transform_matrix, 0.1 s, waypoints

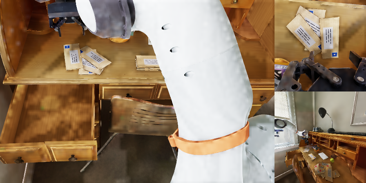R 725 168 116, 1 -4 -100, 12 99 -4, 88. Camera -70 233 713, 58 -29 -76, -32 -94 11
matrix: -0.992 0.125 0.009 0.725 0.124 0.992 -0.037 0.168 -0.014 -0.036 -0.999 0.116; gripper: 0.088

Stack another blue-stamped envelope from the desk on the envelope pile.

matrix: -0.998 0.063 0.009 0.731 0.063 0.997 -0.032 0.180 -0.011 -0.032 -0.999 0.115
